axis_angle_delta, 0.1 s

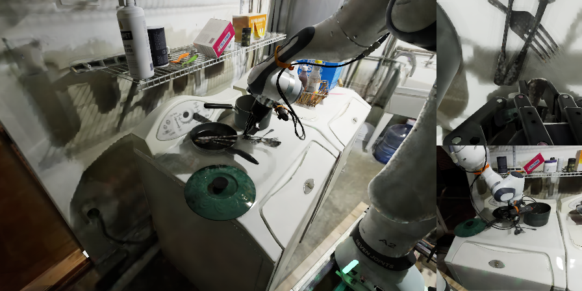R 556 -38 39, 21 27 -94, -79 61 0, 21. Camera 18 532 547, 64 -49 -59, -60 -80 2

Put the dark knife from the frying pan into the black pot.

position: -0.2 -0.2 0.5; rotation: -0.95 0.27 -0.14 0.1; gripper: 0.0
